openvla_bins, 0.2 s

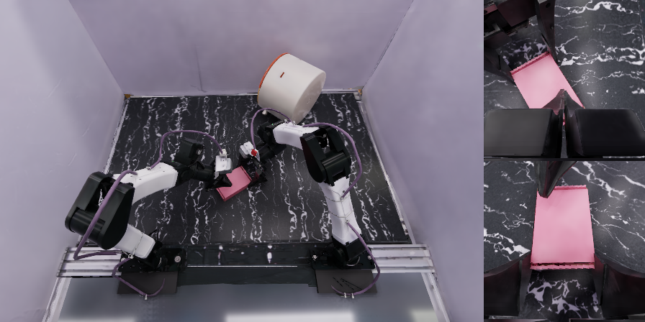R 7 57 929, -79 61 7, -53 -73 43, 82. L -45 80 859, 88 23 41, 2 85 -52, 0. Camera 856, 0 -51 -86

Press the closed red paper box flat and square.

128 128 128 128 128 128 217 129 128 128 128 128 128 0
